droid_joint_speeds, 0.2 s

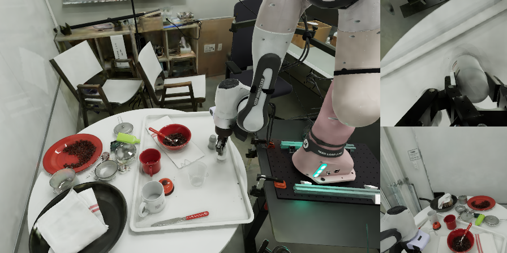R joints -21 19 5 -159 -10 175 14, 351 -80 63, -2 1 -100, 34 94 0, 38. Camera 444 570 778, 6 -74 -67, -100 -8 0

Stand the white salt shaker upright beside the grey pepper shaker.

[0.05, 0.08, -0.04, 0.02, 0.00, 0.06, 0.01, 1.00]
